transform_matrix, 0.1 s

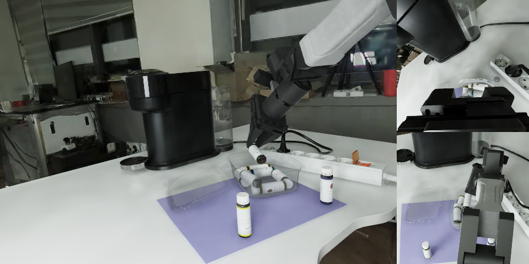R 587 -105 101, 74 13 -67, -21 -89 -41, 18. Camera 71 313 294, 87 -45 -22, -47 -88 -9
matrix: 0.643 -0.215 0.735 0.587 -0.443 -0.887 0.129 -0.105 0.625 -0.409 -0.665 0.101; gripper: 0.018

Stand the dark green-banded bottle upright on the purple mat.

matrix: 0.613 -0.196 0.766 0.590 -0.428 -0.897 0.112 -0.109 0.665 -0.396 -0.633 0.129; gripper: 0.005
